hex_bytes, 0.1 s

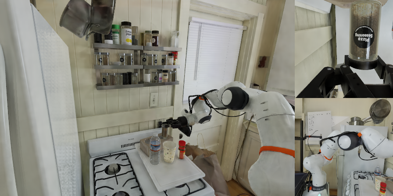R 130 416 935, -95 7 -31, 30 -3 -95, 44. Camera 659, 0 23 97, 100 -1 0

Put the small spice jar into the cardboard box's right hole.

8008008007FE7FB7F6F5B
